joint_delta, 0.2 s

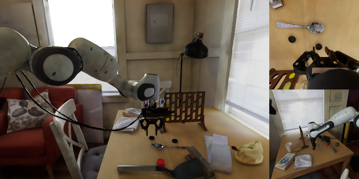R joints -8 62 3 -62 -4 124 -49, 765 -79 33, -1 0 -100, -71 71 0, 49. Camera 187 -515 458, 70 68 -22, 69 -72 -3

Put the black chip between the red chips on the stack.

R499516501506500512499499
